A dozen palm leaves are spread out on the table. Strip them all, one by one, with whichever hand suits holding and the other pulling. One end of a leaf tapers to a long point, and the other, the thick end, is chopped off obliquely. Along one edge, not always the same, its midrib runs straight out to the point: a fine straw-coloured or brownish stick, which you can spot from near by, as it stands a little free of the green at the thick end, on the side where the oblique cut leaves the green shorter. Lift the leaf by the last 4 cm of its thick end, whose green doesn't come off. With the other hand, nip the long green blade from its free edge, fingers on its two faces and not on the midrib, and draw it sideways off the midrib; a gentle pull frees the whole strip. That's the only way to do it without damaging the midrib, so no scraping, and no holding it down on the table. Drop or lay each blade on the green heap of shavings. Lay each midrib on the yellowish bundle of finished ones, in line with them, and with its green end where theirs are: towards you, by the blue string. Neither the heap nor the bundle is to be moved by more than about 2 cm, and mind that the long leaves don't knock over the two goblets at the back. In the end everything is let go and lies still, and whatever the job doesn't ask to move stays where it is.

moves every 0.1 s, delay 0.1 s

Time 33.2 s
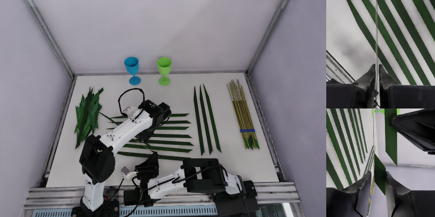C556 R491720335489512599505401512021 L475715352455587519562514578002

R560503525484512518490 L458492528512521498499
R570497530483514525490 L452488529514522498499
R574497530482515529490 L452486530516523498499
R576501528482513529490 L455488528515524498499
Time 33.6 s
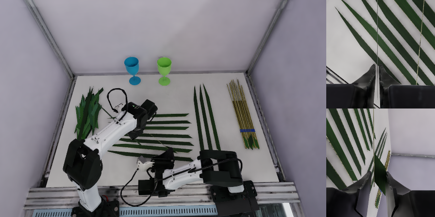C556 R508721341496523597515404523021 L465716356460587528571510569002

R574504526482511527490 L457491526514525498499
R574508523481509524490 L460493526514525497499
R573509520480506522490 L462494524513526495499
R569510518481503523490 L463494524513528494499
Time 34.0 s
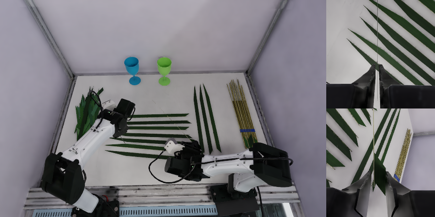C556 R540720350504540591548419534021 L446715361469585542583504555002

R565510517482500524490 L463494524513529493499
R554508516486498524490 L463496523514530492499
R545507515489496523490 L463497522514530492499
R536506514491493520490 L463499521514530492499
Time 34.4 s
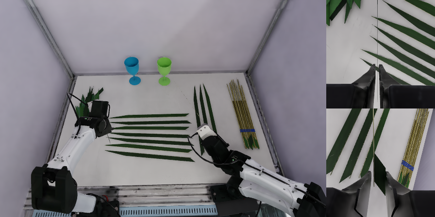C556 R568720356504552586574441532021 L431718364483585550592495540002

R531507513493492519490 L463499521514531492499
R531505514495492519490 L463502519513530493499
R533502516498492520490 L463509518511530493499
R547502519500497523490 L464517517509528493499
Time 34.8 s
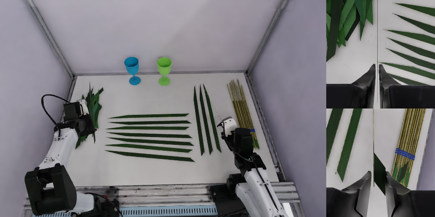C556 R585722358505557582586456526021 L417719367497583556596487525002

R559499523502502524490 L464518519509526493499
R569498525505507522490 L465513524511521495499
R573500526506510517490 L466510527512517497499
R558503525507507511490 L476507526511513498499
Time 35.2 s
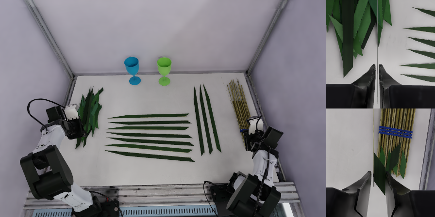C556 R610732357503569572598485510021 L402731367515585551597477510002

R545503525508505507490 L482505525510510499499
R526500523508501503490 L490499523510507500499
R515500519507500502490 L494495521511506500499
R510494516507499500490 L495490519511505500499
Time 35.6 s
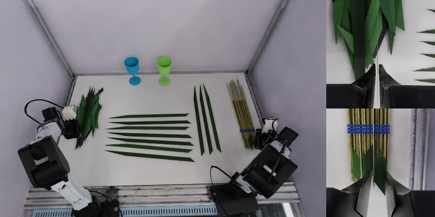C556 R622737359503571571600495501021 L398737369519585550597475505002

R508491515507499500490 L496488518511504500499
R506490513507499501490 L496488516510504500499
R505491512507498501490 L496488516510504501499
R504491512506498501490 L496488516510504500499
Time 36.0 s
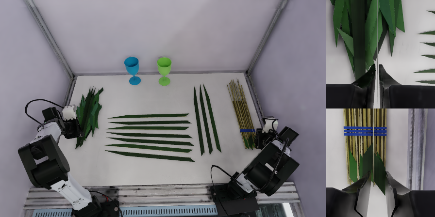C556 R623738360504570571600494501021 L397738370520584550597475503002

R504492511506499501490 L496488515510503500499
R504492510505499501490 L496489514509503500499
R503494507504499501490 L497492510506502500499
R502496504 L500495506503502500499
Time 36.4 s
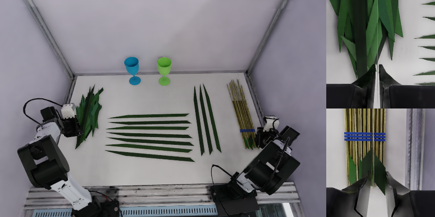C556 R624736362503567574600494502021 L396736373521581555597475500002

L500498502
L501501499
L501502498
L501502498
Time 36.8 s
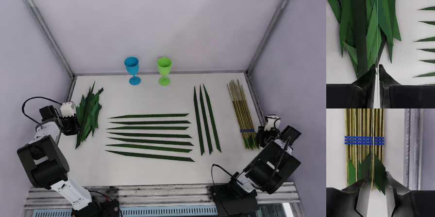C556 R624735363502566575600495502021 L396734375522579557597475498002

L501502497
L501502497
L501502498
L501502498
L501502498
L501501498
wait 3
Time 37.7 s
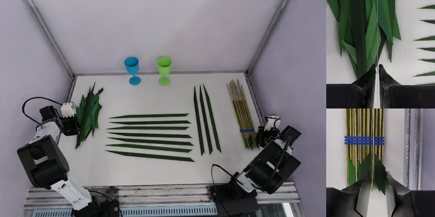C556 R624735363502566576600495502021 L397735374522579557597474498002

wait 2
R498508498497501502490 L500507499498499500499
R497515496496501504490 L501514498497499499499
R496518496495500505490 L501518497496499498499
R496517496495500505490 L501519496496499498499
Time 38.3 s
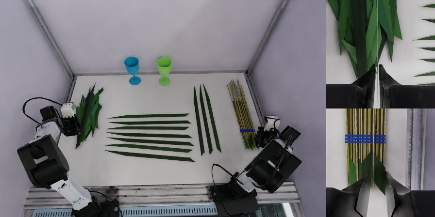C556 R623738363500567574600498502021 L397736374523580555597474499002

R498510497497500502514 L501513498497500498516
R499504499499500501507 L501506499499500499516
R500500500500500499505 L501503500500500500514
R500500500
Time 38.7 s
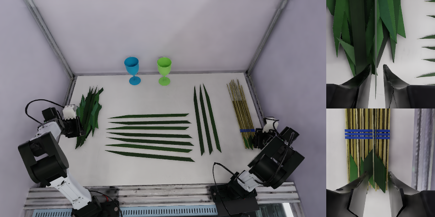C556 R623741362497570572600501502029 L397740373524582552596472499017

hold
hold
hold
R499502494492501500500 L500501500500500500510
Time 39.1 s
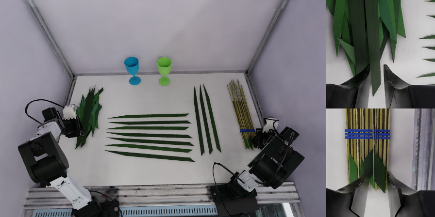C556 R623741362497570572600501502028 L397740373524582552596472499017

R497505489485502501500 L500501500500500500510
R495501491481501502500 L501500498500500500509
R493498496481500503500 L502499497499500499500
R489490497487500503508 L504487492497498499509
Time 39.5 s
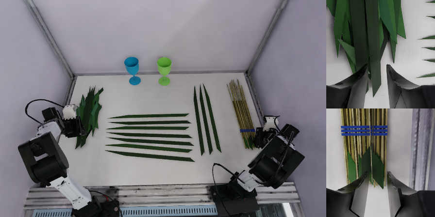C556 R623740361499576565600500501028 L397740373524582553596473499027

R486484496492502503508 L507476488495496499508
R470480491498504503507 L516457479492489503506
R457474491503506502500 L521437473492482508500
R443479492508507501500 L535424466493476514500
